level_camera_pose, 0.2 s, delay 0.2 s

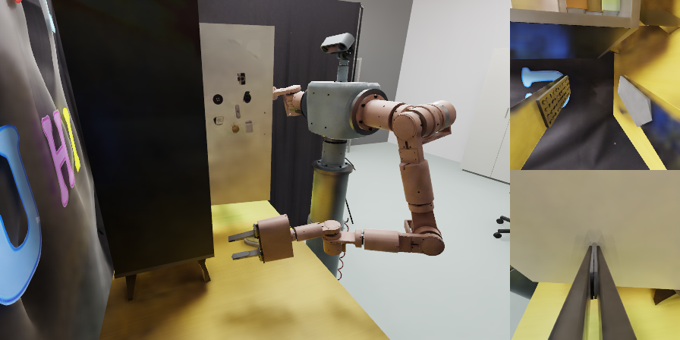R -76 479 1165, 24 36 -90, -97 -1 -26, 0. L -66 514 684, -98 16 -12, 16 99 2, 62. Camera 724, 0 34 94, 100 0 0
R481620541524536410403499474000 L484629421402516488516599502062

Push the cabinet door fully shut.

R482620519513535407401499486000 L485630416403517485517599502060
